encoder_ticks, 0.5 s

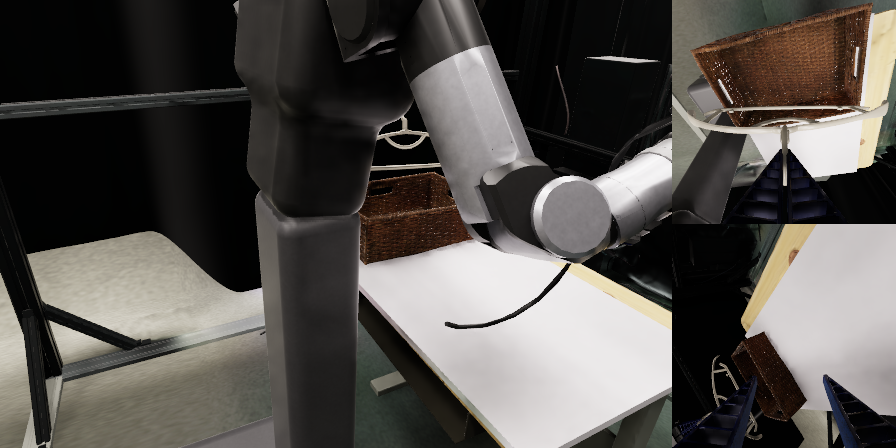R joints -20 -32 -17 -99 -70 92 -44, 409 -224 270, 38 59 -72, -52 -51 -69, 68. L joints -48 76 -17 -77 93 107 1, 371 383 375, -6 -21 -98, 98 -22 -1, 6. Camera -300 -676 594, 37 82 -43, 91 -41 0
1818,1688,1857,926,1248,3097,1548,68,1505,2912,1851,1176,3108,3264,2054,6

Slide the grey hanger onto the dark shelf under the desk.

1762,1654,1859,1069,1150,3097,1602,56,1453,2880,1769,1182,3216,3226,2050,0
